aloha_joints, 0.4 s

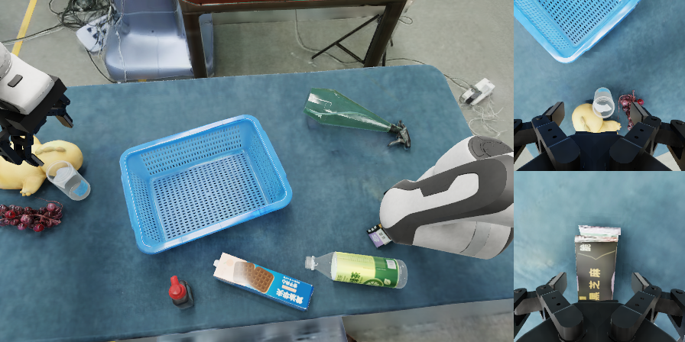R joints -26 11 5 -158 -3 170 1, 361 -380 30, 1 0 -100, -89 -45 -1, 85. L joints 5 1 4 -127 0 128 80, 520 336 237, 0 0 -100, -90 43 0, 85. Camera 144 -11 766, 46 -5 -88, -10 -99 1
[0.091, 0.018, 0.076, -2.221, -0.003, 2.238, 1.403, 1.00, -0.457, 0.194, 0.090, -2.765, -0.060, 2.967, 0.012, 1.00]

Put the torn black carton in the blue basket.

[0.091, 0.018, 0.076, -2.221, -0.003, 2.238, 1.403, 1.00, -0.428, 0.257, 0.066, -2.724, -0.077, 2.979, 0.049, 0.36]
